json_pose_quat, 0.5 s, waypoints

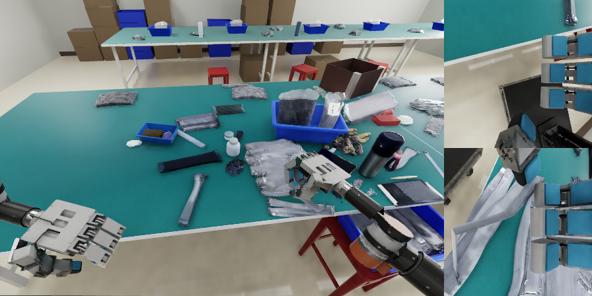R 553 -248 86, -3 23 -97, -100 8 5, 0, tips -97 -74 130, -82 -84 114, -50 -87 91, -26 -103 87. L 310 350 81, 4 -3 -100, 31 -95 4, 18, tips -99 69 133, -89 99 125, -63 115 123, -36 126 115. Base. Head 0 41. Camera 126 1 652, 75 0 -66, 0 -100 1
{"right": {"position": [0.553, -0.248, 0.086], "rotation": [0.065, -0.672, 0.732, 0.096], "gripper": 0.000, "thumb": [-0.097, -0.074, 0.130], "index": [-0.082, -0.084, 0.114], "middle": [-0.050, -0.087, 0.091], "ring": [-0.026, -0.103, 0.087]}, "left": {"position": [0.310, 0.350, 0.081], "rotation": [0.019, 0.987, 0.158, 0.016], "gripper": 0.018, "thumb": [-0.099, 0.069, 0.133], "index": [-0.089, 0.099, 0.125], "middle": [-0.063, 0.115, 0.123], "ring": [-0.036, 0.126, 0.115]}, "base": [0.000, 0.000, 0.000], "head": [0.000, 0.717]}

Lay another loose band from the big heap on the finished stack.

{"right": {"position": [0.554, -0.236, 0.100], "rotation": [0.063, -0.675, 0.729, 0.097], "thumb": [-0.098, -0.074, 0.129], "index": [-0.082, -0.086, 0.115], "middle": [-0.050, -0.087, 0.090]}, "left": {"rotation": [0.018, 0.987, 0.158, 0.018], "gripper": 0.019, "thumb": [-0.099, 0.070, 0.133], "index": [-0.088, 0.098, 0.124], "middle": [-0.063, 0.114, 0.122], "ring": [-0.035, 0.125, 0.114]}}
